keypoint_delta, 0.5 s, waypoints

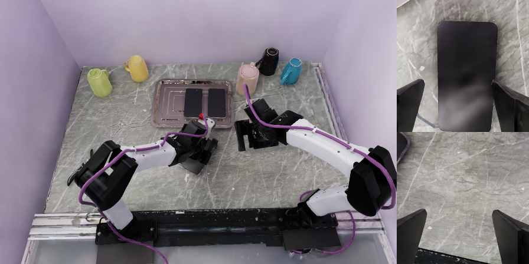R 175 856 446, -17 90 41, 97 9 21, 84. L -16 926 464, 32 77 56, 86 2 -51, 85. Camera 965, -1 86 51, 100 2 0

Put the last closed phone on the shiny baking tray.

R501519504499502498509499499 L508495502510496496503501502
